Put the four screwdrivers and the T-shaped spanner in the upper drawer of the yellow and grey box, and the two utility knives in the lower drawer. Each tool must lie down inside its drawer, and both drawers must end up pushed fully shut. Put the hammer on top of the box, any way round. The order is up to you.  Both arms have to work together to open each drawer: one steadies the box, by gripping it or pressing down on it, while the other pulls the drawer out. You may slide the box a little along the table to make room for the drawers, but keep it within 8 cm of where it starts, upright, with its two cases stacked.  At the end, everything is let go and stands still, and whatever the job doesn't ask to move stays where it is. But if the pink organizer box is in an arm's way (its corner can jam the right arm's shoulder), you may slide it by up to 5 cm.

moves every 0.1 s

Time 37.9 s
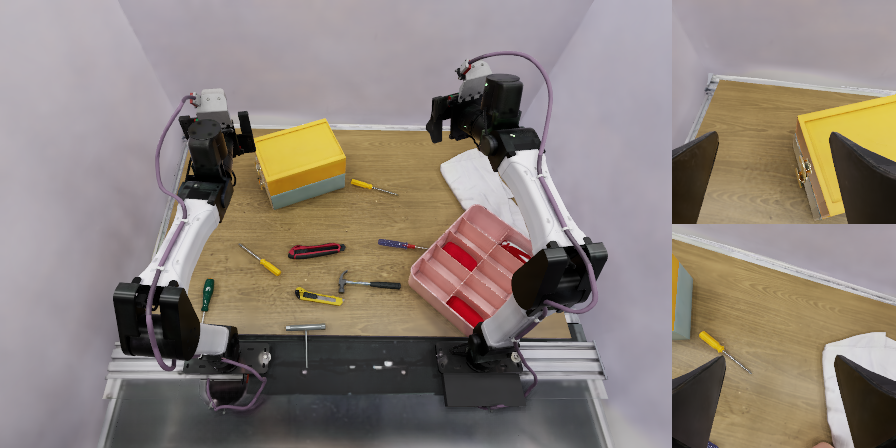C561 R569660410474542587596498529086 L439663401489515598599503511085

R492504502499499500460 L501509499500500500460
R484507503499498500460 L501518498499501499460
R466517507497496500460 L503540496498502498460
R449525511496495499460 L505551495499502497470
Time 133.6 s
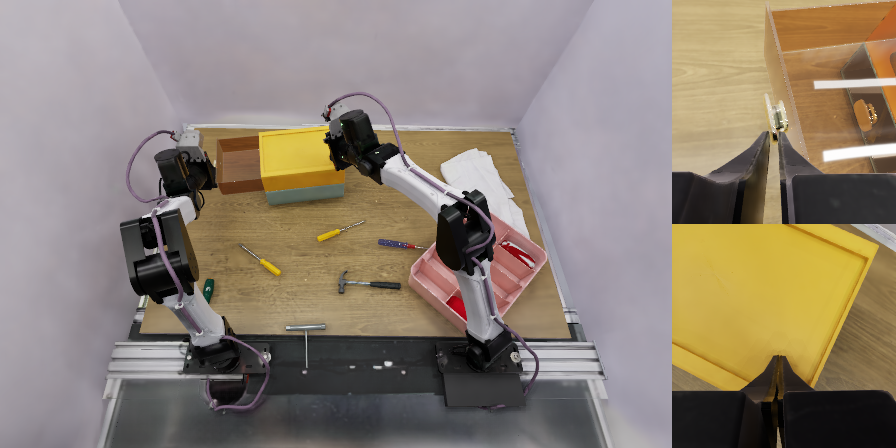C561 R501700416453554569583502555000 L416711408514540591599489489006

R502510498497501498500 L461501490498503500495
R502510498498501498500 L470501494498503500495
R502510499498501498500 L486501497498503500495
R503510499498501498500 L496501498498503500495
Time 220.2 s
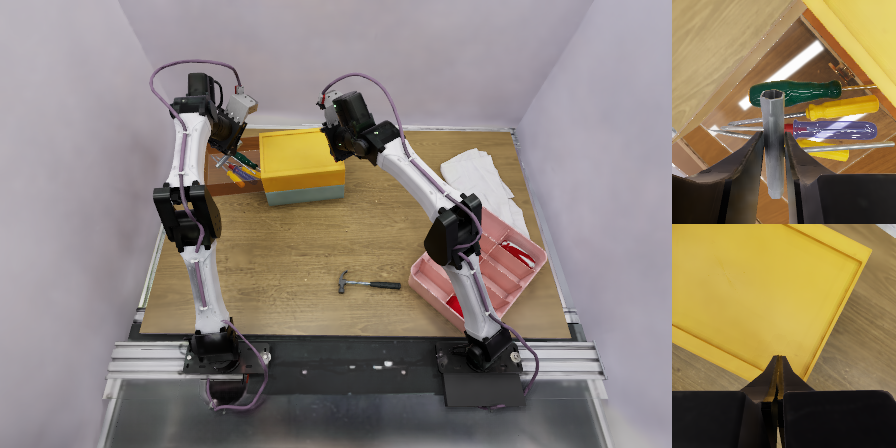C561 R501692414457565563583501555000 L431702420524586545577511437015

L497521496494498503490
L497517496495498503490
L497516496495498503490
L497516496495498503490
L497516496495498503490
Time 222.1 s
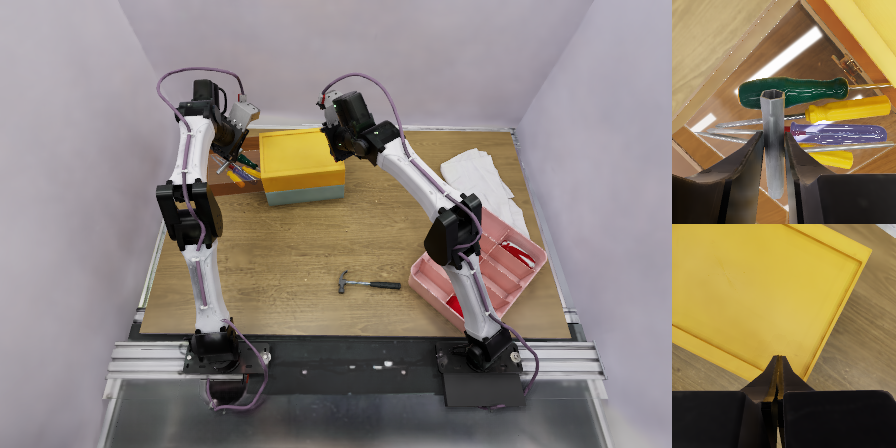C561 R501692414457565563583501555000 L430708419521589541577510438015

L500496500501500500513
L500496500501500500513
L500496500
L500496499
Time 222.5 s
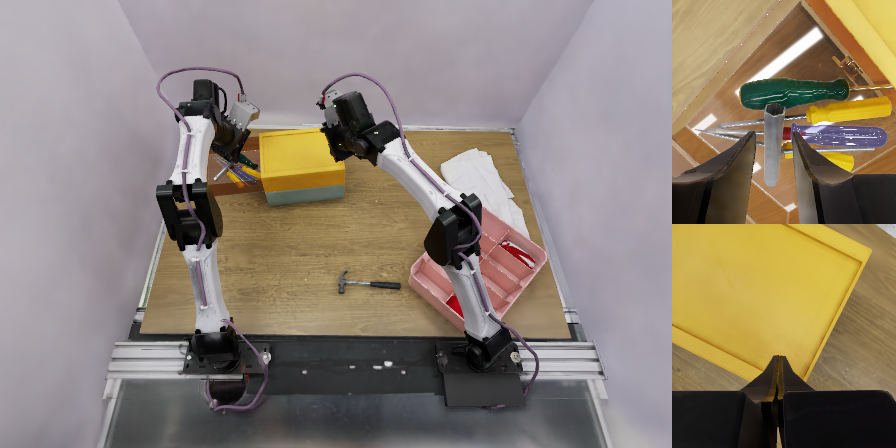C561 R501692414457565563583501555000 L430708419521589541577510438027

L500496499
L500497499
L500492498
L499488497
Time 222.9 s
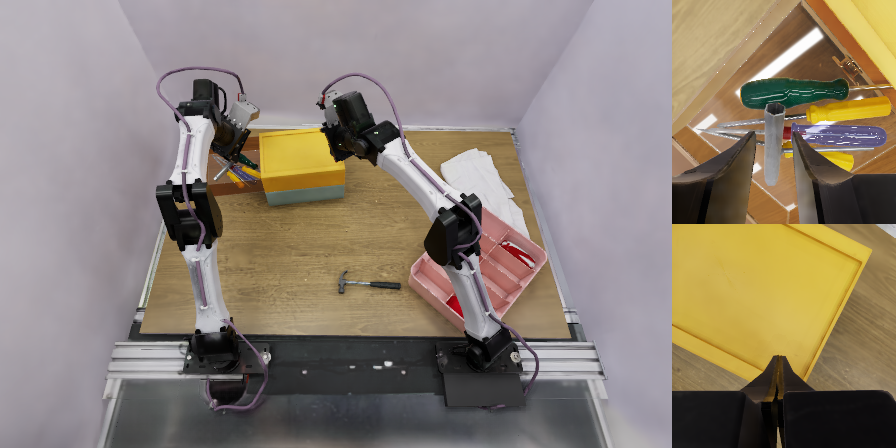C561 R501692414457565563583501555000 L430707419521589541577511438027

L499474497503500500500
L498460497506500500500
L496443498511500500500
L495433498515500500500
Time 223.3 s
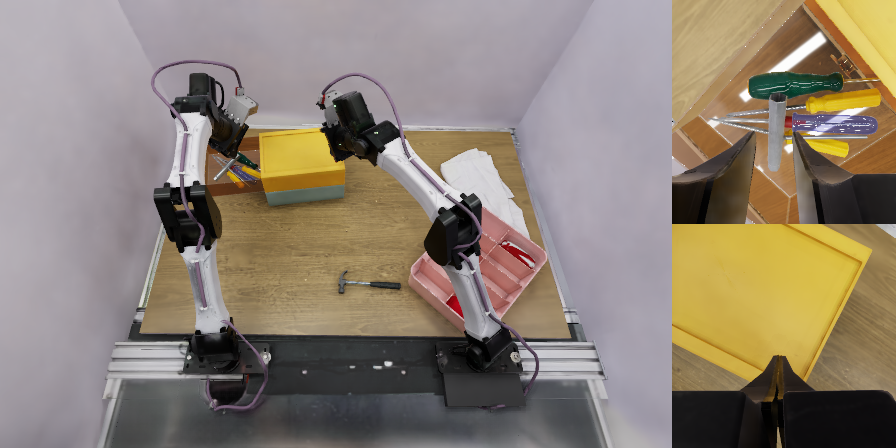C561 R501692414457565563583501555000 L430699418521587545577514438027

L483443489515493494500
L473458481513487487500
L460482473509480480500
L451495475508475476500
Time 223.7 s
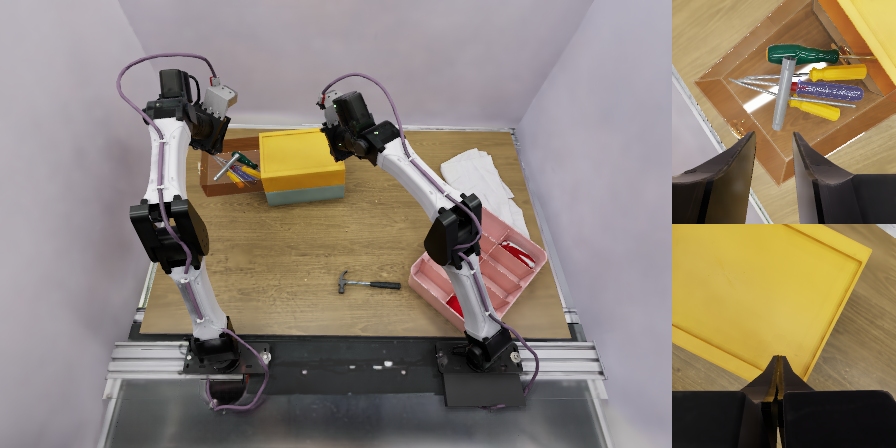C561 R501692414457565563583501555000 L423686408521579557586513450027

L460503485507479478500
L473504493507484481500
L490500504506492487500
L500499508505497491500
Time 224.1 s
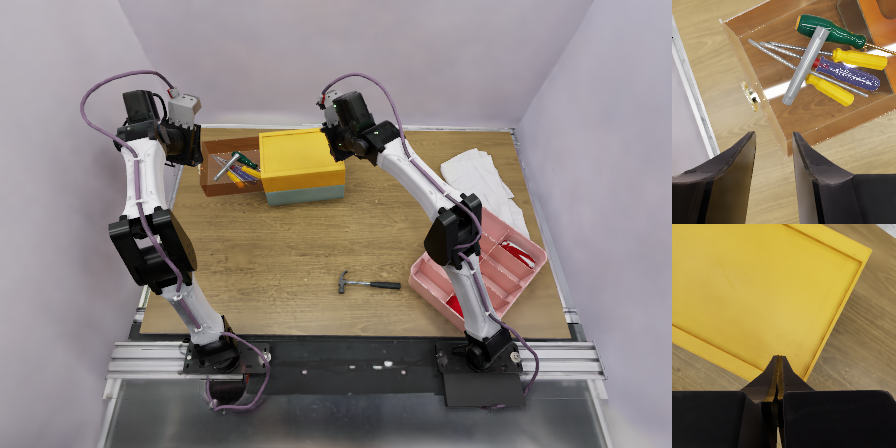C561 R501692414457565563583501555000 L413688402522573565595501468027

L502497509504500495500
L502500507502500496500
L501501505
L501502504
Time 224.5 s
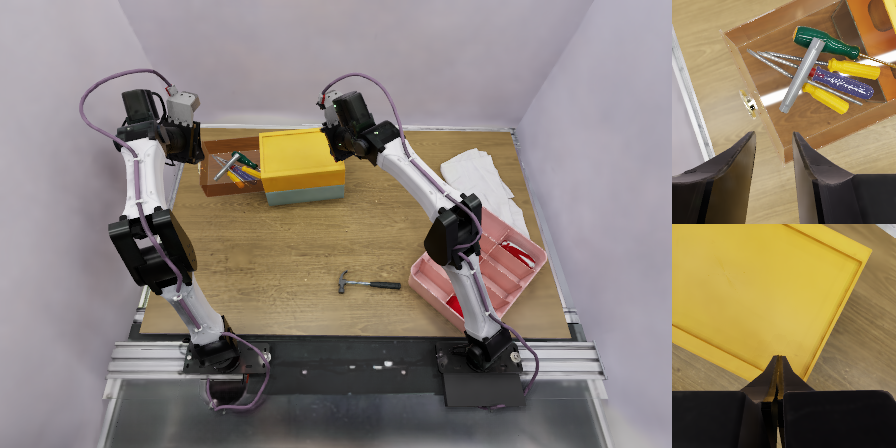C561 R501692414457565563583501555000 L414687404523571567595499468027

L500502504
L500503503
L499503502
L499504502
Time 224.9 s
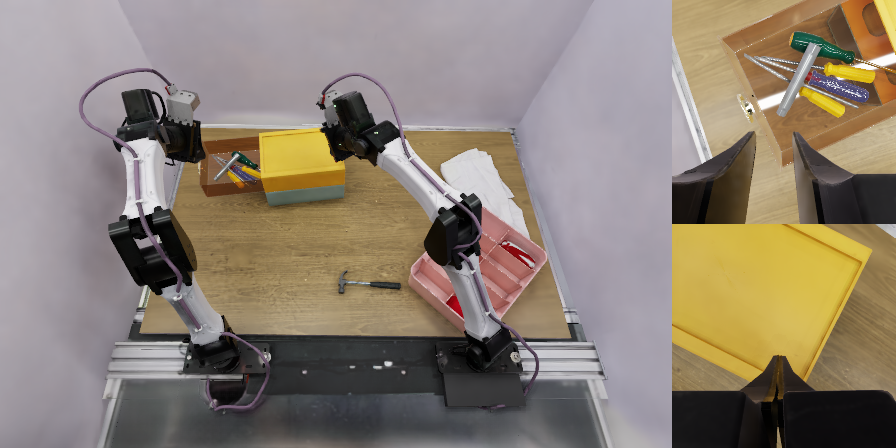C561 R501692414457565563583501555000 L415686404525570567594498467027

L498504501
L498504501
L498504501
L498504501
R500509500 L498504501
R500516500 L498503501
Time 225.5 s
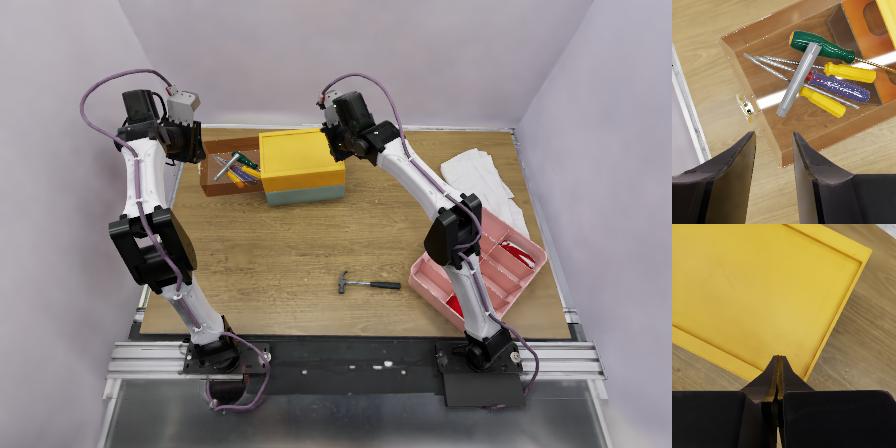C561 R501693414457565563583501555000 L414687404525570567594498467027

R500521500
R501516499
R500504500
R499499500503500502500
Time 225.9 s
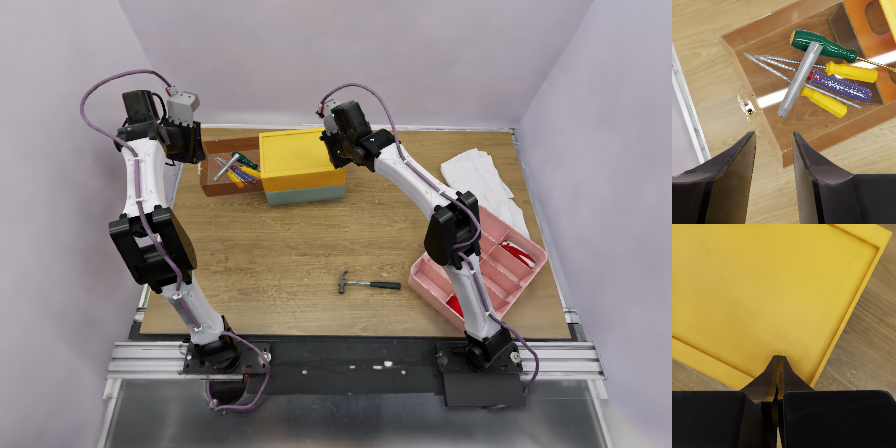C561 R500700415457566562583501555000 L414688404525570567595497467027

R501502498
R503502496
R504506495
R504509493
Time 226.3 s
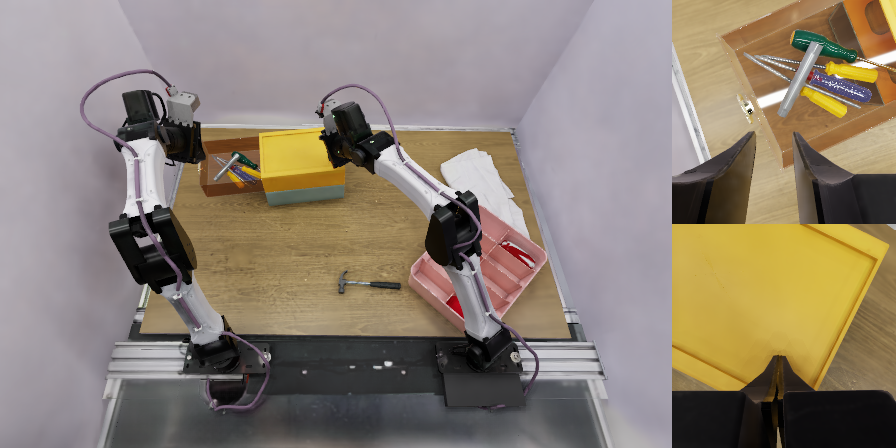C561 R499700416456563564583501555000 L414688404525570567595497467027

R504512492
R505514491497500498500
R505514491496500498500
R506514491496500497500
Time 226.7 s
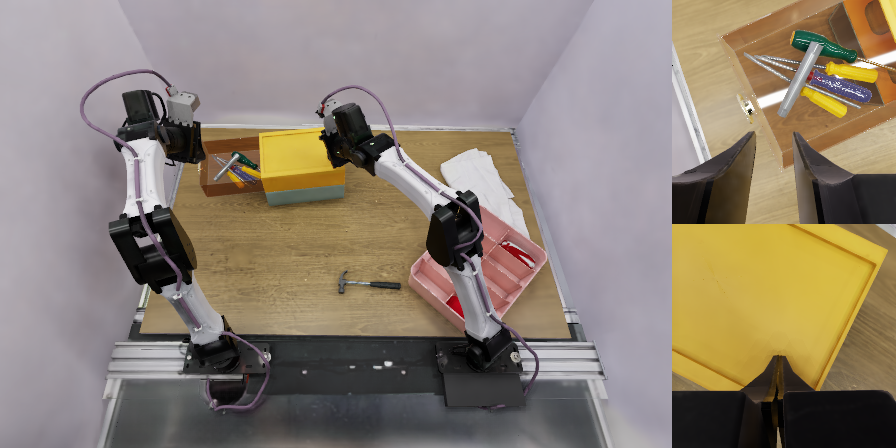C561 R499700416455561565583501555000 L414688404525570567595498467027

R507514490495500497500
R507513490495500497500
R507514490495500497500
R506514489495500497500
R506513489495500497500
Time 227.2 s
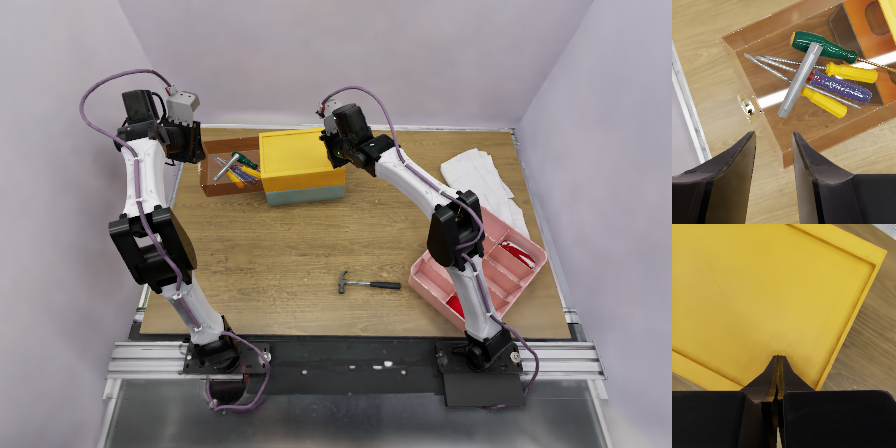C561 R499700416455560566583502555000 L414688404525570567595498467027

R506513490495500497500
R506513491494500496500
R505513491494500496500
R504512493495500497500
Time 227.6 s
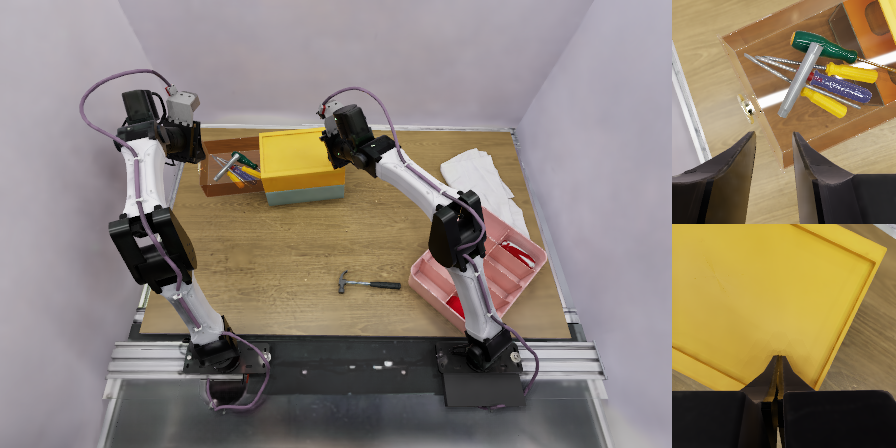C561 R499700416455560566583502555000 L414687404525570567595498467027

R504511493495500497500
R504511494495500497500
R504511494495500497500
R504511495496500497500
R503510495496500498500
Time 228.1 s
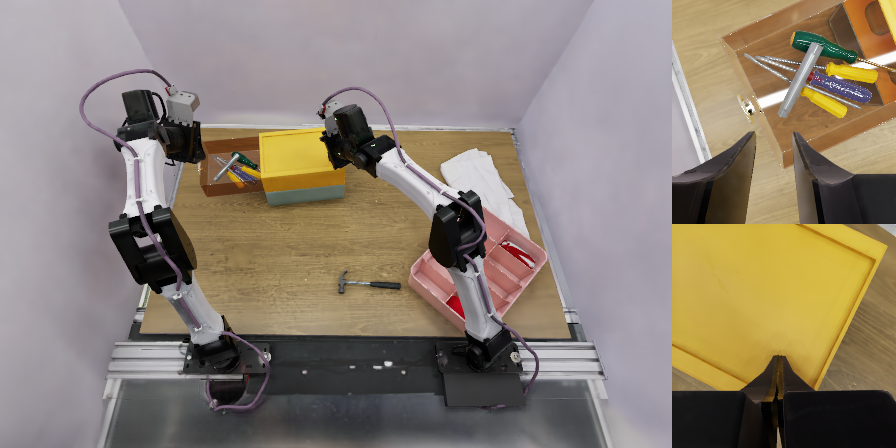C561 R500700416455561566583502555000 L414687404525570567595498467027

R503510495496500498500
R503510495496500498500
R502510495496500498500
R502510495497500498500
R502510495497500498500
R502510496497500498500
R502511496497500498500
R502510497497500498500
R502510497497500498500
R502510497497500498500
R502510497497500498500
R502510497497500498500
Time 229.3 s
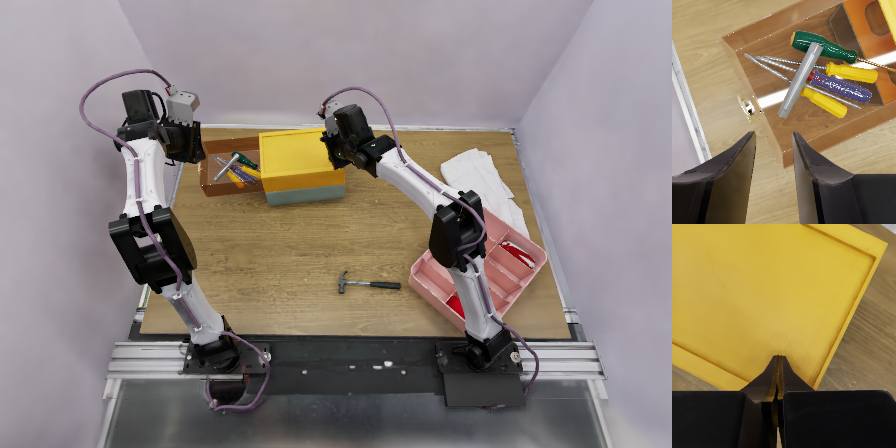C561 R500700415455561565583501555000 L414687404525570567595498467027

R502510497497500498500 L492505501503496497473
R502510497497500498500 L483511503506492494473
R502510497497500498500 L472522506510485488481
R502510497497500498500 L467528505513481482500
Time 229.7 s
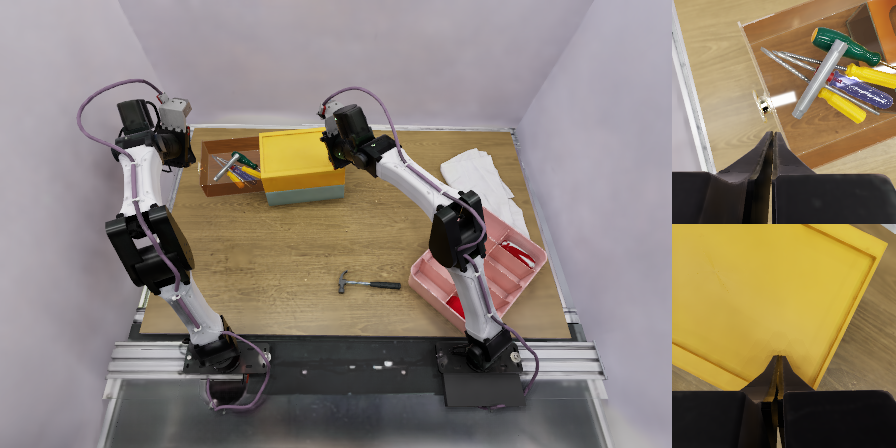C561 R500700415455561565583501555000 L408695404521568570597494477000

R502510496497500498500 L475524509514484485500
R502510497497500498500 L484515515515490489500
R502510497497500498500 L496510519513496494500
R502510497497500498500 L504517518510500496500
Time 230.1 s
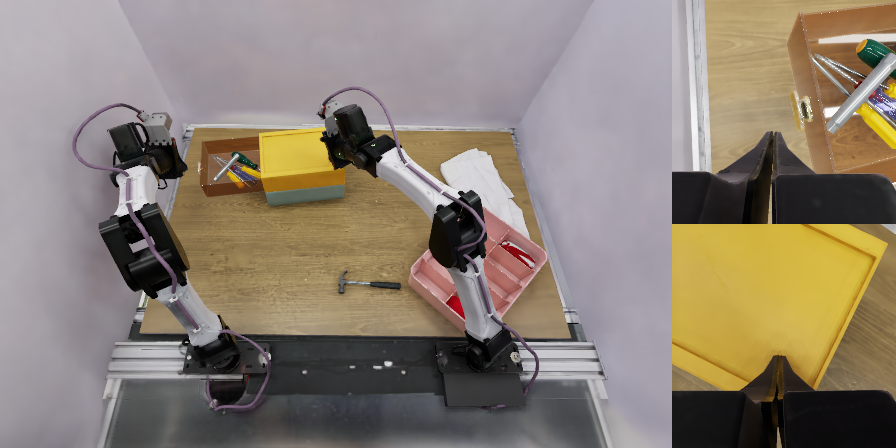C561 R500700415455561565583501555000 L400702407516559579599487490000

R502510497497500498500 L511525513505502497500
R502510496497500498500 L517532509502502497500
R502510497497500498500 L524527505500502497500
R502510497497500498500 L531518503500502497500
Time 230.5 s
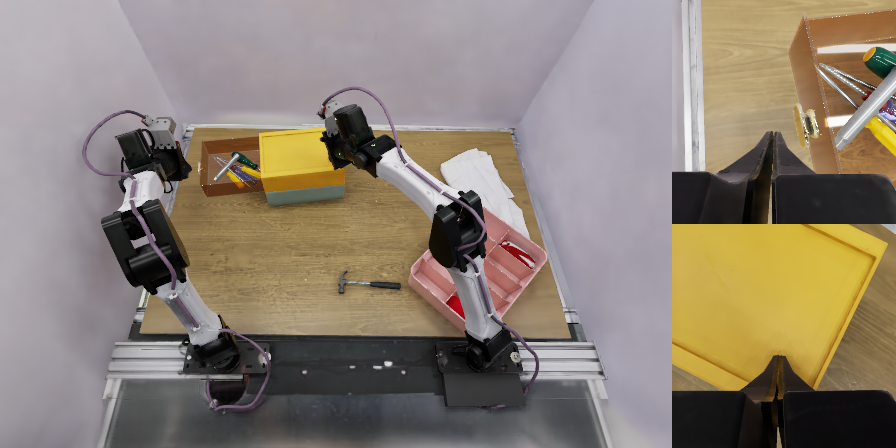C561 R500700415455561565583501555000 L402708409517556581598486489000

R502510497497500498500 L543511504
R502510497497500498500 L550509503
R502510497497500498500 L556507502
R502510497497500498500 L562502501
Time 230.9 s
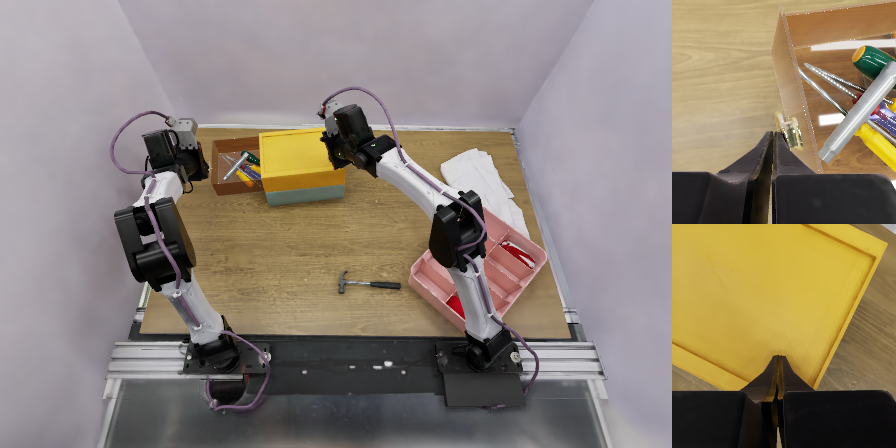C561 R500700415455561565583502555000 L415712412519557580598486487000

R502510496497500498500 L561496501
R502510496497500498500 L559492501502498498500
R502510497497500498500 L556492501502497498500
R502510497497500498500 L555492501503497498500
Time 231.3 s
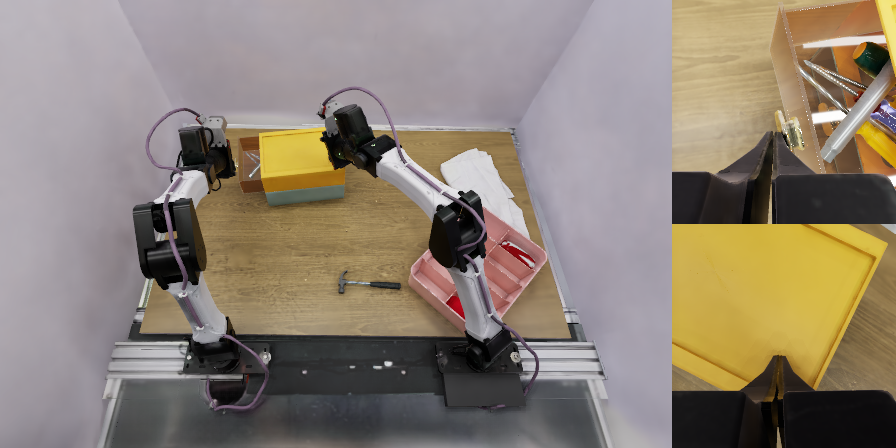C561 R500700415455561565583501555000 L433712414520558579598485486000

R502510497497500498500 L545492500503497499500
R502510497497500498500 L534492499503497499500
R502510497497500498500 L523492498503497499500
R502510497497500498500 L516493498502497499500
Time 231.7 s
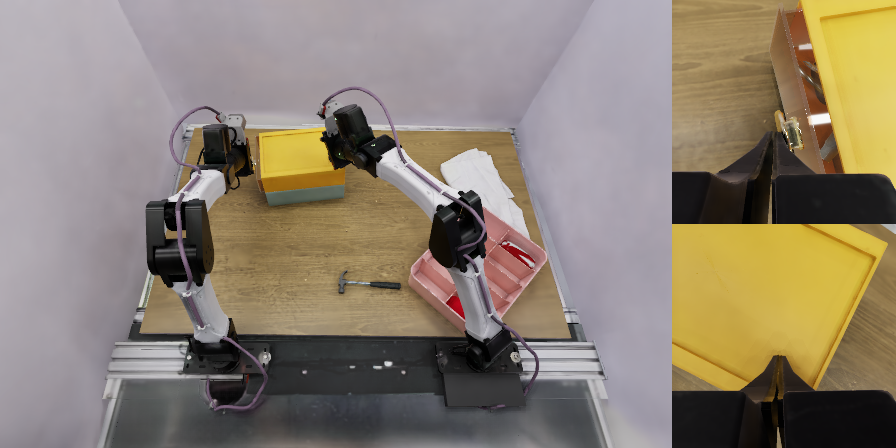C561 R500700415455561565583501555000 L443712415520558579598485486000

R502510497497500498500 L513493498502497499500
R502510497497500498500 L514493498
R502510497497500498500 L512493497
R502510497497500498500 L510493498
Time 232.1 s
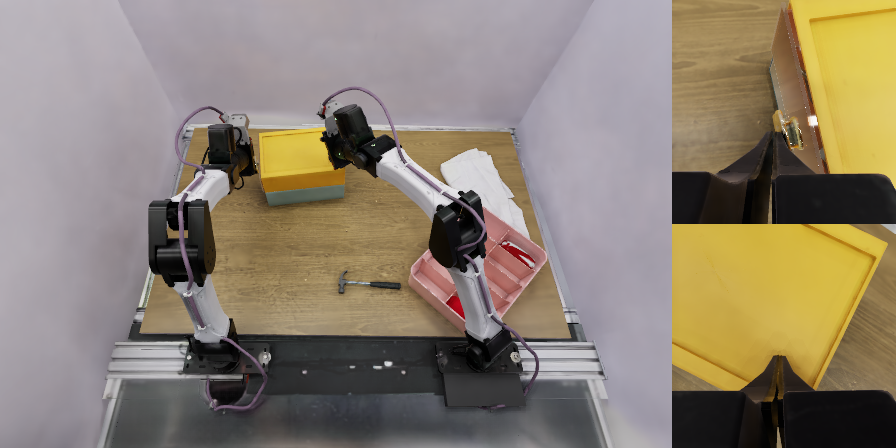C561 R500700415455561565583501555000 L445712415519558579598485488000

R502510497497500498500 L507493498
R502510497497500498500 L506493498
R502510497497500498500 L506493498
R502510497497500498500 L506493498
R502510497497500498500 L506493498
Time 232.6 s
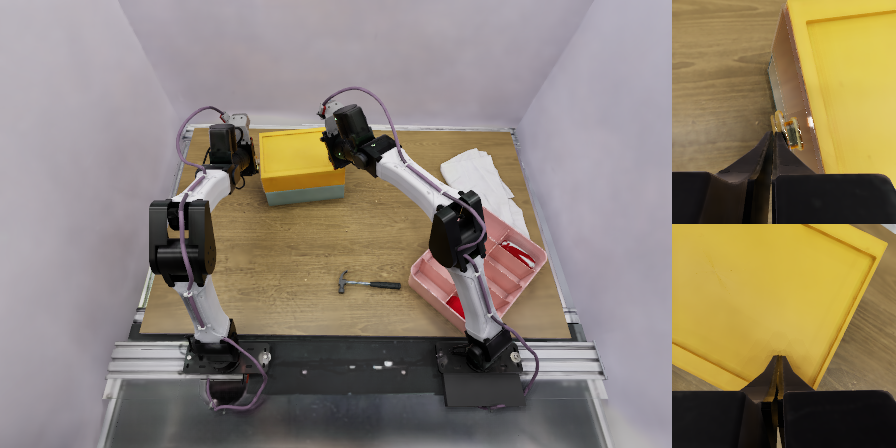C561 R500700415455561565583501555000 L446711416518557580598485489000

R502510497497500498500 L505494497
R502510497497500498500 L503496497
R502510497497500498500 L501499498
R502510497497500498500
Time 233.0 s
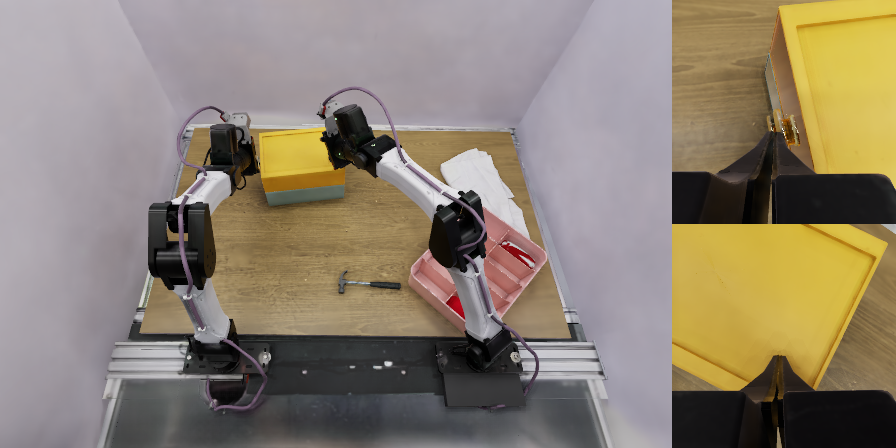C561 R500700415455561565583501555000 L447710415518556581598485489000

R502510497497500498500 L501502499
R502510496497500498500 L501502499
R502510497497500498500 L501502499
R502510497497500498500 L501502499
R502510497497500498500 L501502499
R502510497497500498500 L501502499
R502510497497500498500 L501502499
R502510497497500498500 L501502499
R501503499497500498500 L501502500
R500495502497500498500 L501502499
R499484503499500499500 L501502499
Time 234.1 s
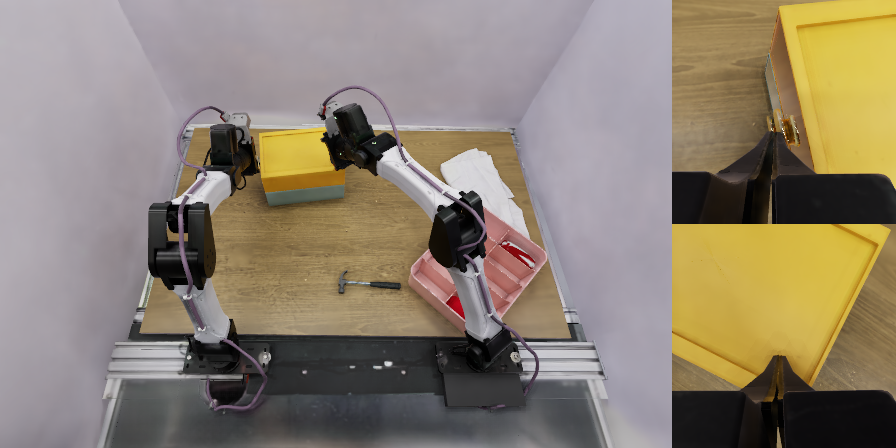C561 R501700413458566562583501555000 L447710415518556581598485489000

R496474507502500502500 L501502499
R493464511507500505500 L496502498
R492456514510500507500 L492502497
R489451517513500508500 L489501497
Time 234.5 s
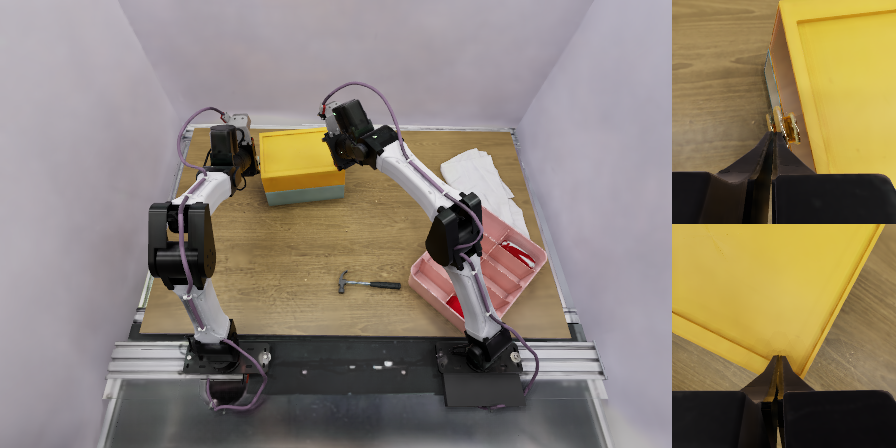C561 R504699410461572557583501555000 L447711415518556581598485488000

R487453519514500509500 L489499498
R484450523516500510500 L488496497
R484450525518500511500 L486494495
R484449527518500512500 L484494494
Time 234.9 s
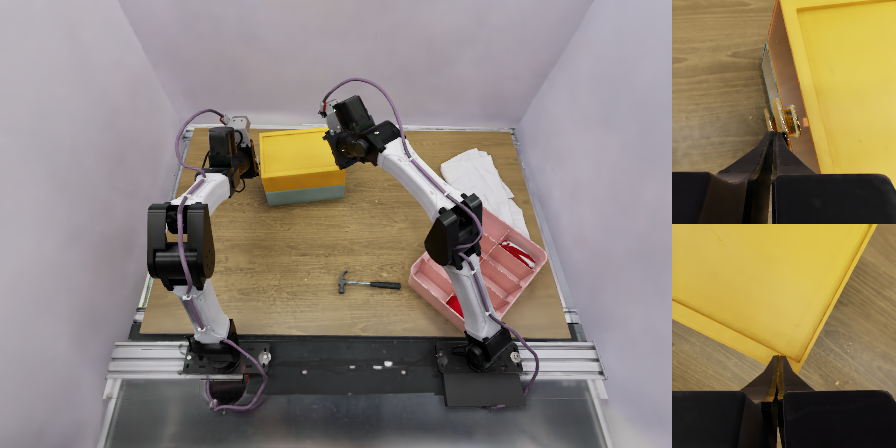C561 R504697409462573556583501555000 L447711413521557580598483487000

R484448527519500512500 L482492494
R484445527519500512500 L481492495
R482443527520500513500 L481493495
R483443527520500513500 L481494495
